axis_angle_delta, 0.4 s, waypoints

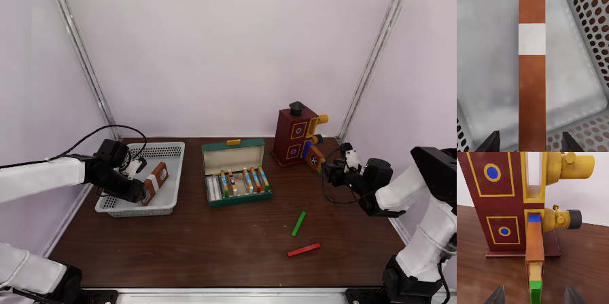R 421 -372 110, 93 31 -19, 31 -95 -1, 50. L 304 323 81, 41 -13 -91, -32 -95 -1, 54. Camera -176 10 659, 77 0 -63, 0 -100 0

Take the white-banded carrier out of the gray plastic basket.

right gripper: 5.0
left position: 2.1 -0.8 -0.7; rotation: -0.18 -0.97 -0.15 0.7; gripper: 5.5
